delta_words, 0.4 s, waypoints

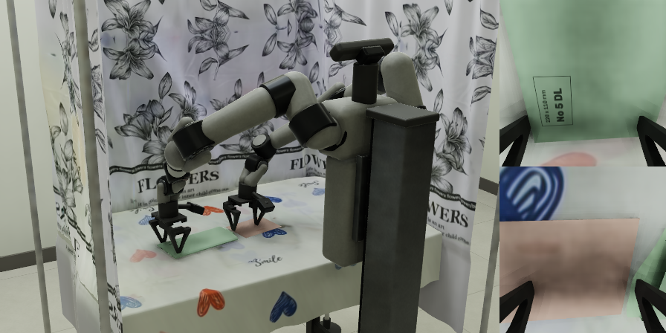R -14 807 1848, -7 100 -4, -78 -8 -62, 89. L -228 807 1704, 3 100 -5, 58 -6 -81, 90. Camera 824, 0 32 95, 100 0 0

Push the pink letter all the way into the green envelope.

R right 5 up 14 away 6 tipaway 3 cw 1 tipright 3 open 1 L right 3 down 6 near 5 tipnear 1 close 1
